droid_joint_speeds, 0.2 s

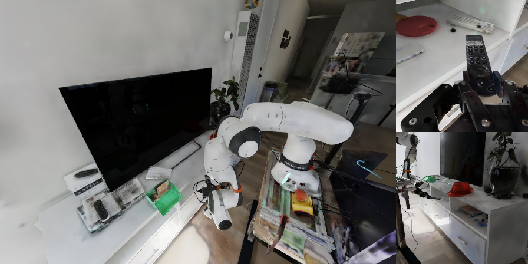R joints 38 83 3 -103 -91 112 7, 382 82 81, 53 -73 -43, -80 -60 2, 38. Camera 163 674 958, 41 -74 -53, -87 -50 2

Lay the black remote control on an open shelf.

[0.08, 0.21, -0.20, 0.19, -0.41, 0.13, 0.02, 1.00]
